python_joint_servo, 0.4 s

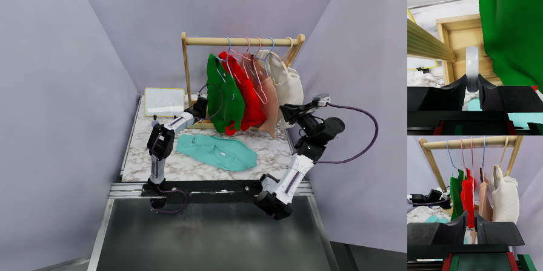R joints -39 49 64 -2 -62 13, 269 -322 434, 91 40 10, 40 -92 -2, 19. L joints -33 117 92 -19 -17 -16, 476 53 109, 74 -11 -66, -16 -99 -1, 29. Camera -165 44 952, 49 -1 -87, -2 -100 0
right.servo_j([-0.684, 0.848, 1.117, -0.030, -1.082, 0.226])
right.gripper.move(0.019)
left.servo_j([-0.568, 2.041, 1.606, -0.327, -0.304, -0.283])
left.gripper.move(0.029)

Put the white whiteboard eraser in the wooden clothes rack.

right.gripper.move(0.020)
left.servo_j([-0.513, 2.295, 1.943, -0.402, -0.255, -0.236])
left.gripper.move(0.012)
